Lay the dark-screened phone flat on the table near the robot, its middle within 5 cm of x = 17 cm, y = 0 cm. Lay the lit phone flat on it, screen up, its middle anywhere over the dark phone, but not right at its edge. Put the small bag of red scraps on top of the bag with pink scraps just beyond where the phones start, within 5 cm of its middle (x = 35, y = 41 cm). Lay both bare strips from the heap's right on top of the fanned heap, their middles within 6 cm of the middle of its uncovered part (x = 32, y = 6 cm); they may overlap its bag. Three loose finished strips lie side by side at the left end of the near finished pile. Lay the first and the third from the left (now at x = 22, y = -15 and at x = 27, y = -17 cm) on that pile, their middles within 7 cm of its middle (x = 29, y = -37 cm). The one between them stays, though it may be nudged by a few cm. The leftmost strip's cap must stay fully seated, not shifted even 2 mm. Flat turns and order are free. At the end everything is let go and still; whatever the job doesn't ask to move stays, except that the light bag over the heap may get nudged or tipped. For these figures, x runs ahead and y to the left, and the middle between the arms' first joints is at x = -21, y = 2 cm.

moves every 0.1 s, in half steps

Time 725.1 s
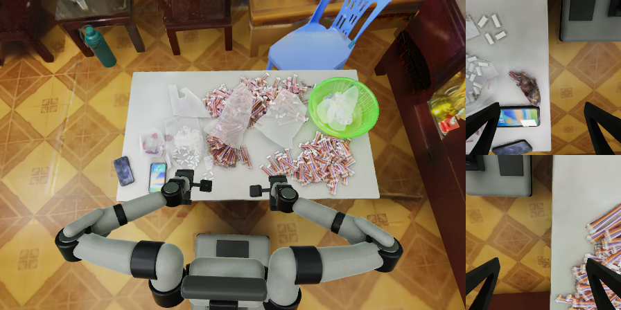C570 R542783307500600499500501600089e597695254 L453781313500600502497502400090e396694259

R497506512501506503460 L477506507502510501500
R494510522502512504460 L455512513501520503500
R496516535502520504461 L430518517499522506500
R491518534501520505482 L424518518499522506500
R492518537503520506500e490520529 L429518518500524504500
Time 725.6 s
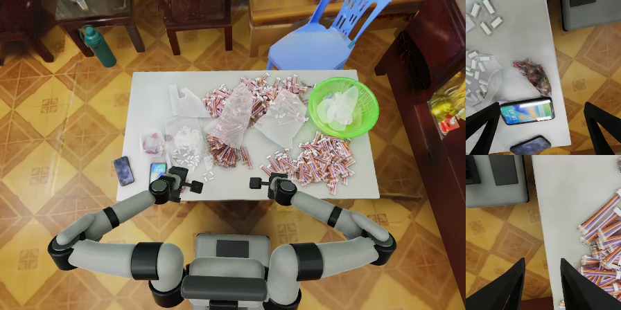C570 R541786313496600500514500599036e596701258 L442784317498600503478503403090e395690254

R491520534503520506500e488518528 L427520517501524505500e501478479
R494516538504522505500 L426520519501524505500e501482487
R491512543506520506500 L429514525502526504500
R490518536503520506500 L431510531505526503500
R491524532501522505500 L429514525505524503500
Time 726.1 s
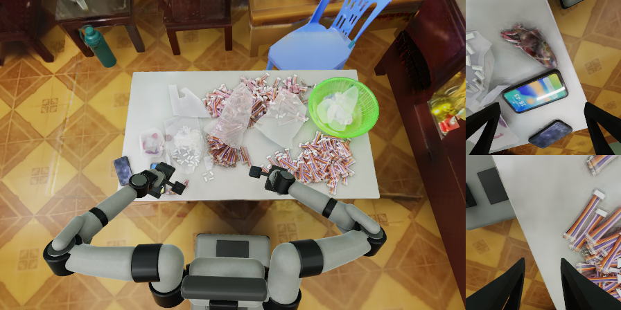C570 R539790323491599505532498595036e594708264 L425788322495600505455503411090e395687251

R490520536501522505500 L430520519502524504500
R490520536501520505500 L433518523502524504500
R491520534501520505500 L436518522503526502500
R491520534503520506500 L437520521502526501500
R490520533503520506500 L437522521502526501500
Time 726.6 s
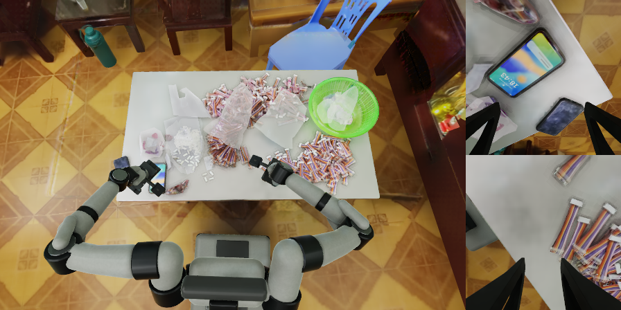C570 R538794332487599509548498587036e591719268 L406792327492599509436502423090e394689252

R491522534501522505500e481534517 L440522523502526501500
R491522534501522505500e480530518 L446522521502526501500
R492516537504520505500 L445520523502526501500
R491514539504518505500 L443522522502526501500
R490522533501518505500 L445522523502526501500
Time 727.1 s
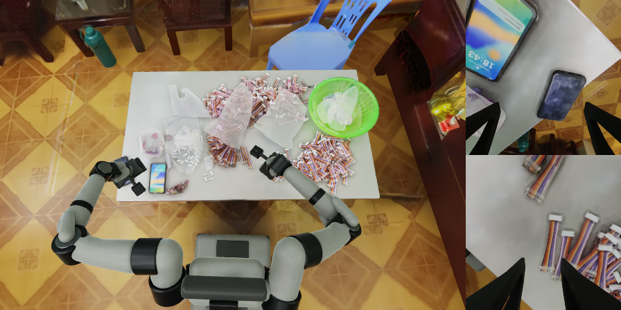C570 R536799342485598514563499577036e586728271 L388795333490599513420500440090e395695258

R490526529501520505500 L446524521502526501500
R490524529501520505500 L450524522501526498500
R492518514500512504500e484516507 L475518511499516497500
R490520508 L485524510499512497500
R495516513 L487526513502516497500
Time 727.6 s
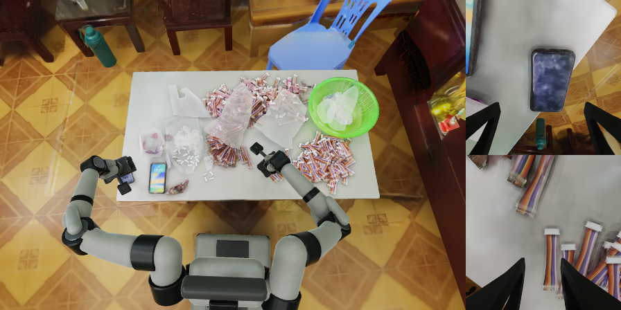C570 R534805345483597515572502569036e582734273 L377799338490598516411499455090e396703263

R498514520 L478528513501514498500
R492506514 L490522506499510497500
R494506510 L502522508
R495504509 L508522507
R496504507 L507522504
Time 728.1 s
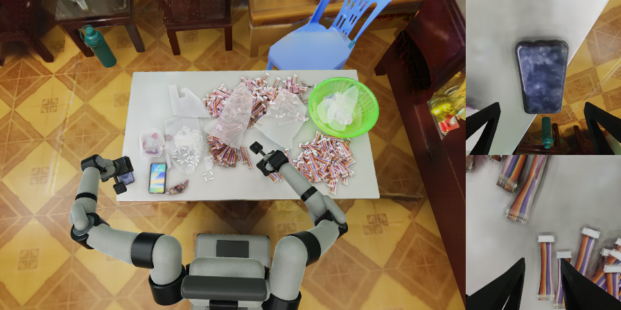C570 R534808347484597516572501569036e580735274 L373803340491598517408498461090e398709267

R494504506e499486509 L507520504
R495504504e499484509 L507516504
R500498507 L507514504
R503496511 L507514504
R501498510 L508514502
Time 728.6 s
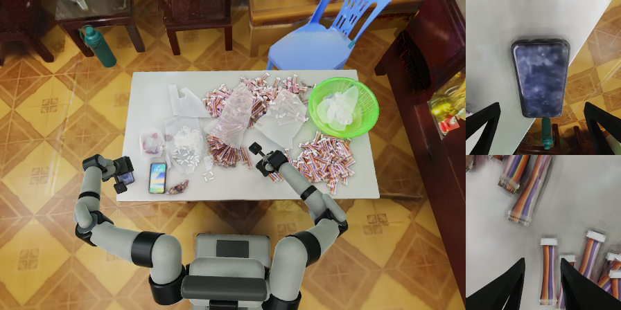C570 R533810347483597515572502570036e579734275 L372806341491598517408498461090e399711269

R499500509 L509514501
R498498508 L507508500
R499496506 L506504501
R500496507 L508502502
R500496507 L509502501
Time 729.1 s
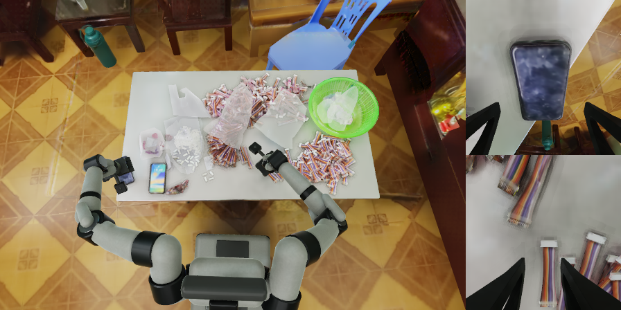C570 R533810348483597515572502570036e579734275 L372807341491598517408498461090e399712270

R500498504 L509502501
L509502501
L507502500
L504502500
hold
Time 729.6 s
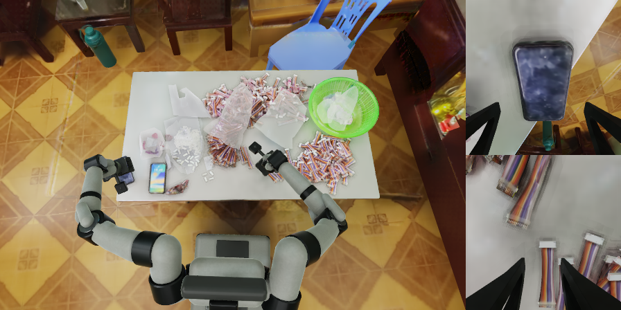C570 R533810348483597516572501570036e579734276 L373807341492598517408499461090e399713270

hold
hold
hold
R500510504 L497512505500498500500
R501522510 L496524511
R500520504 L501522510
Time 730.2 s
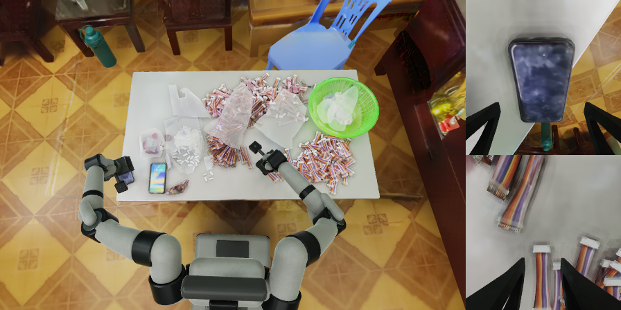C570 R534812350484597517572499570036e578734276 L372810342492598517408499460090e401715272

R496518500 L508522507498498499500
R494518503 L500520507
R496522500 L498520508
R495514497 L504516505
R495512497 L505514503
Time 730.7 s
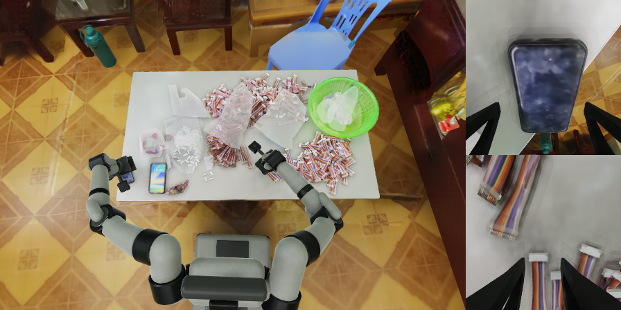C570 R533815351484597518572499570036e576735277 L372814344492598516409499459090e404719275

R496514495 L501512503
R497516494 L500512500
R495516492 L503512499
R495518492 L499512502
R495518492 L498512503
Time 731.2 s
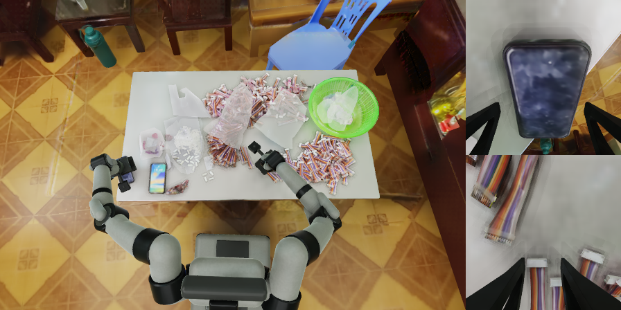C570 R533817352484597518572499570036e576736277 L371816344491598516409499459090e406722277

R495512492 L502510501
R496508491 L504506500
R497506494
R497506494
R497506494
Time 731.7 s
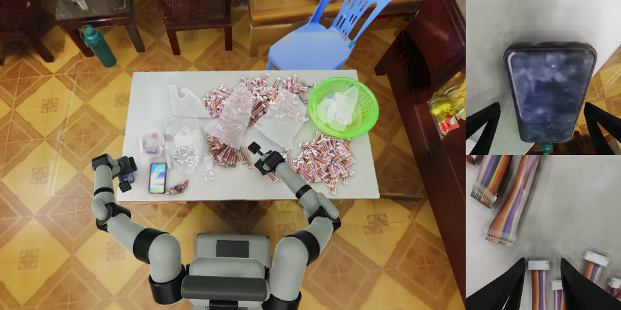C570 R533818352484597517572500570036e575736277 L372817344492598516409499459090e407723278

R499504495
R499502497
R499502497
R500502496
R499502497
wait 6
R501502498500500500494 L500500500500500500494
R501502498500500500494 L500500500500500500494
R501502498500500500489 L500500500500500500489
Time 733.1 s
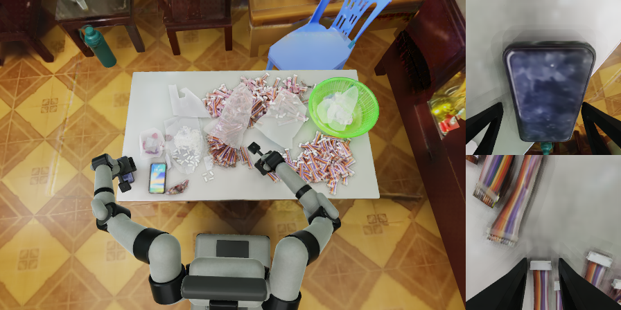C570 R532818351483597517572501570030e575737277 L372817344492598516409499459082e407723278

R500502500501500498489 L501500498500500500489
R500502500501500498489 L500500500500500500489
R501502498500500500489 L499498502500500500489
R503498499501500498489 L502500501500500500489
R501498498501500498494 L503500499500500500489
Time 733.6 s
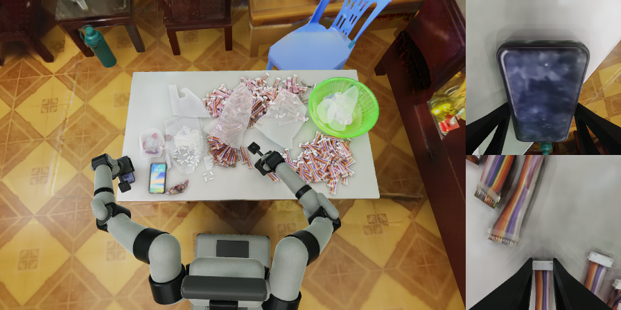C570 R532818351483597516572501570020e575737277 L372817344492598516409499459067e407723278

R498498499500500500494 L499498502502500501494
R502500501500500500494 L500500500500500500494
R500498500500500500504 L502500501500500500494
L500502500500500500505
hold
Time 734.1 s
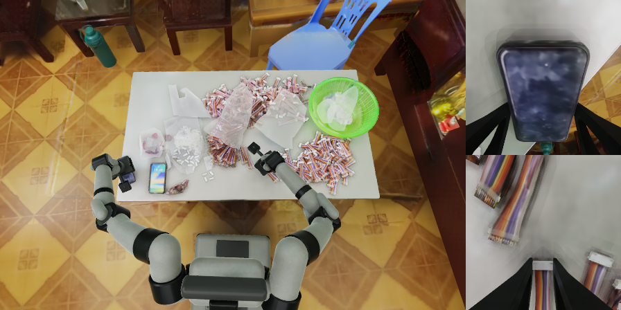C570 R532818351483597517572501570020e575737277 L372817344492598516409499459067e406721277

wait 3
R502488501 L499476497500494500500
R503476499 L502450497500490500500
R502460501 L517446480500488500500
R502450508 L514446469504486505500
R504444516 L523460453502484504500
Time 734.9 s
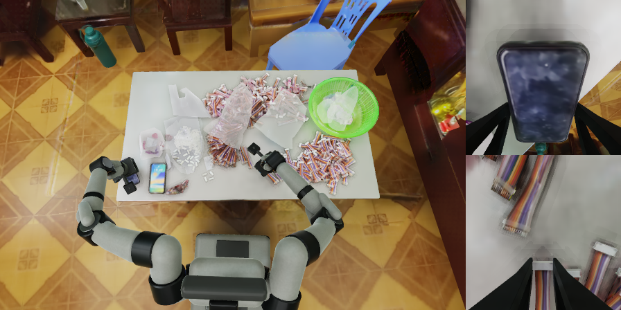C570 R532813349482597514571503570020e577735277 L380811339493599515413501452067e399711269

R506442517505502499500 L527472446500484504500
R512446514 L540478463501484503500
R520450514 L553480480503484502500
R531458518 L562486493503486502500
R534464520 L567486500502488501500
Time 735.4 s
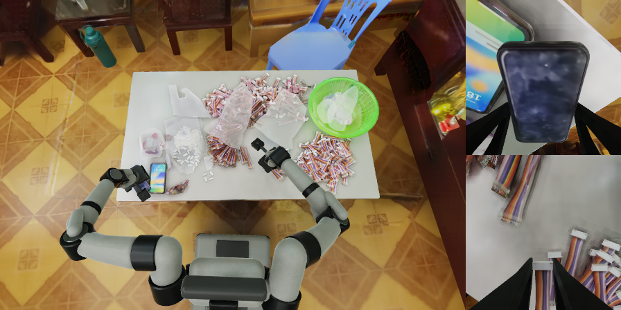C570 R536805350483597515572502569020e580730277 L394809330490599514419500441067e395702260

R537474520 L566490502500488500500
R539480521 L568490503502488501500
R543486521e511466502 L569490501502488501500
R544490519e509468501 L573492499500488500500
R542486520 L572494501500486500500
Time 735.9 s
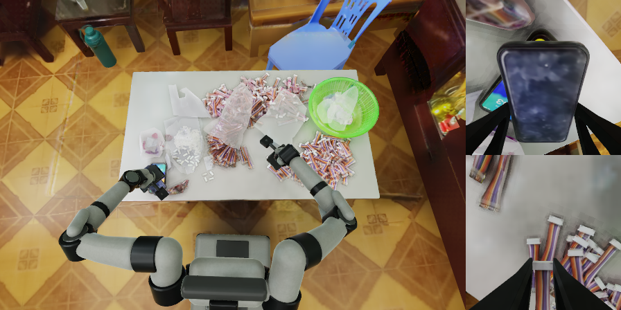C570 R545803353483597515572502569020e583724276 L409808330487598513427500432067e395701259

R541484522 L574494504500486500500
R543488521 L581494504500488500500
R544490519502502497500 L582494502500490500500
R542488520 L582494500501490498500
R539488521 L579494500501488498500
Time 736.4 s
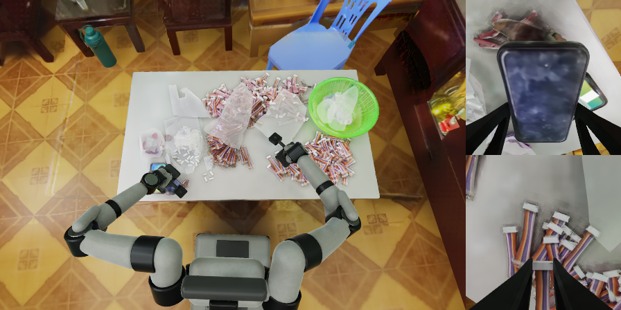C570 R555803356483597516573501569020e585721275 L427808330485598512435500424067e397704262

R542488520 L581494501500488500500
R543488518 L583496501498488499500
R542488520 L584496499499488497500
R542488520 L583496498499488497500
R542488520 L582498495498490499500
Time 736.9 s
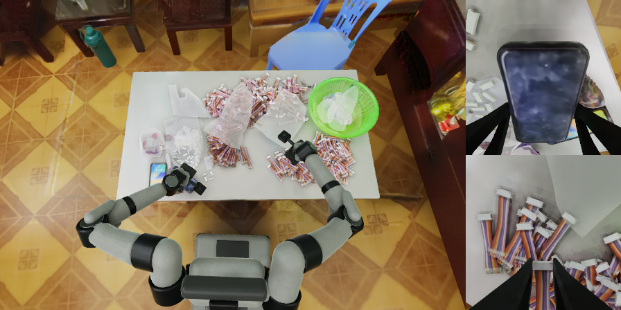C570 R564803358483597516573501568020e586719275 L445807331484598510445500416067e401710269

R542486520504502500500 L584496496498490499500
R541484522 L586496495499490497500
R542484523 L585496497501490498500
R543488521 L584496496501490498500
R541484522 L585496497499490497500
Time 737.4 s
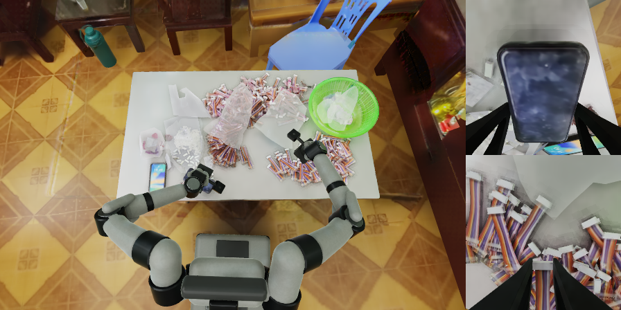C570 R575804360484597516574501568020e586718275 L464807330484598508455500411067e409718277

R538482522 L583496498498488499500
R538482522 L580498499500488500500
R540484523 L579498496500490500500
R537486524 L581498497500490500500
R532486524 L580498499500488500500
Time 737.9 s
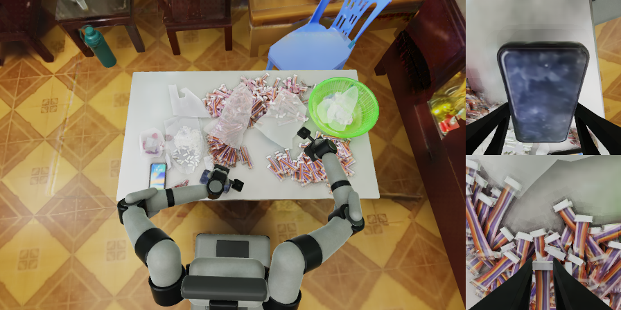C570 R585804363484597516574501567020e585718276 L482808329483598506465499406067e422725285

R533484522502500501500 L582494500501488498500
R533486522 L583496498501490498500
R531488526 L579498496498490499500
R516490521 L551498496498494499500e550496522
R509496517 L541508497500496500500e542498516
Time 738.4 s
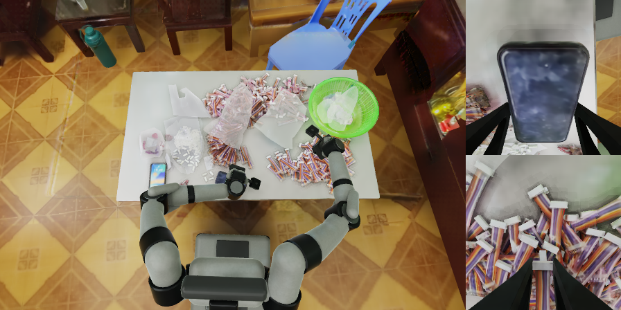C570 R593804365484597516575501567020e583718278 L498808328483598503473499404067e436730291

R507500516 L536516503503494499500
R512502514 L535518504503494499500
R506500510 L532512498
R497500510 L517512503
R494500510 L506514506
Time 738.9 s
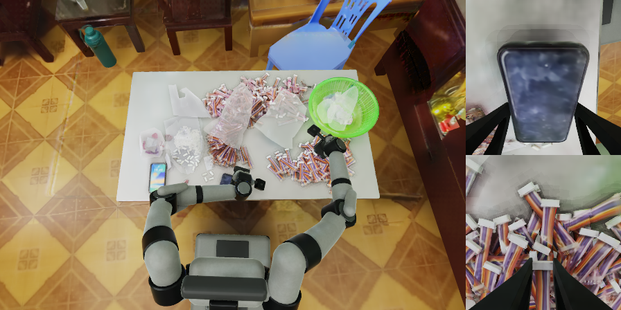C570 R596806366484597517574501567020e581720280 L502813328482598503477498403067e442732292

R497500510 L504516505
R496500507 L505512503
R496498507 L507508504
R498496508 L507506504
R498494508 L508506507
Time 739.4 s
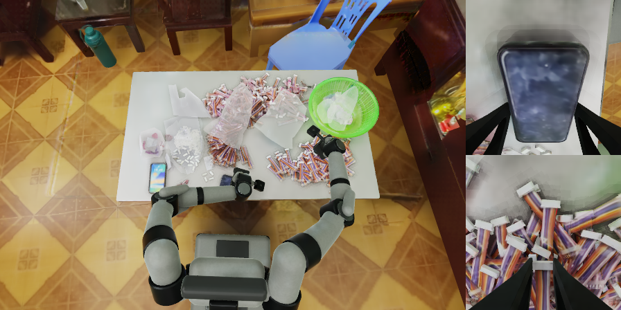C570 R596808366484597517574501567020e580721281 L502817327482598502477498403067e443735291

R498496508 L508506507
R498496508 L508504507
R497494510 L507502504
R498492508 L503500502
R497490510
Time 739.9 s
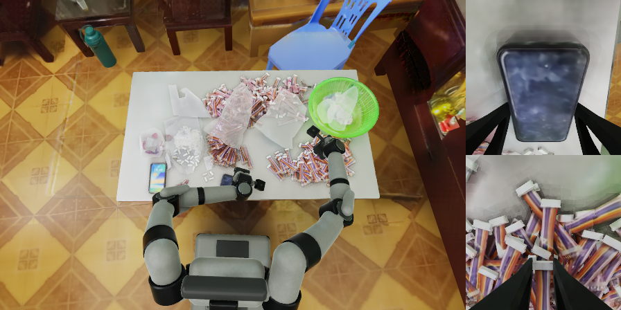C570 R596809366484597517574501567020e580721281 L503817328482598503477499403067e444735291

R497490510
R498490508
R499492506
R500494504
R500494504
R500494504
hold
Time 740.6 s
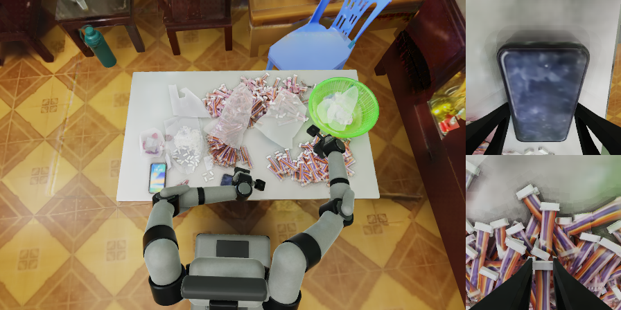C570 R595808367484597517574501567020e580721281 L503817328482598503477499403067e444735291

hold
hold
hold
R500502500500502500520 L502500501500498500523
R500502500500502500520 L502500501500498500523
R501502498500502500515 L500500500500500500516
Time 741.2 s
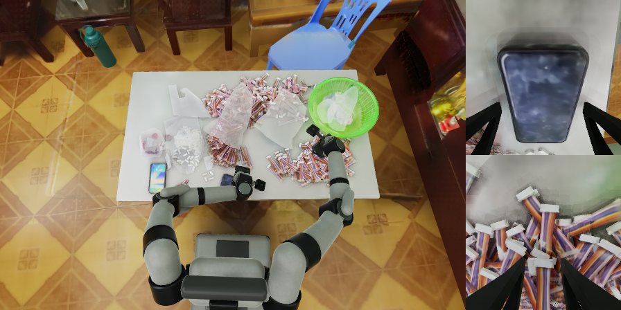C570 R595807367483597517574501567038e580721281 L503817328482598504476499403088e444735291

hold
hold
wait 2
R500484500 L499474502500508500500
R500470500 L500450500500518500500
R500456500501502498500 L482440499500530500500
